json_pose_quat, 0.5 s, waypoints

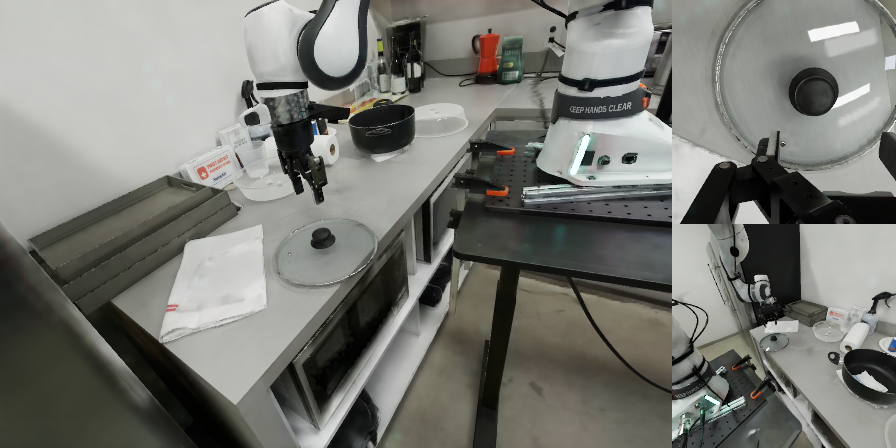R 489 227 153, 0 1 -100, -90 44 0, 75. Camera 113 729 472, 46 -71 -54, -88 -43 -18
{"arm": {"position": [0.489, 0.227, 0.153], "rotation": [0.001, -0.530, 0.848, 0.003], "gripper": 0.075}}

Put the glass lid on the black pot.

{"arm": {"position": [0.487, 0.215, 0.048], "rotation": [0.000, -0.530, 0.848, 0.002]}}
